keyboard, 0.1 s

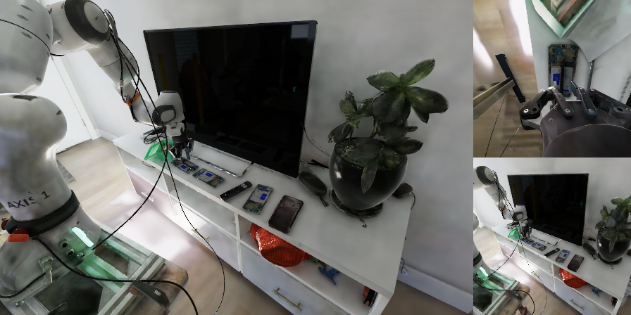R -314 583 930, 0 100 -1, 67 1 74, 39. Camera 631, -4 54 84, 100 8 0

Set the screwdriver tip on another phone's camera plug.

> f1
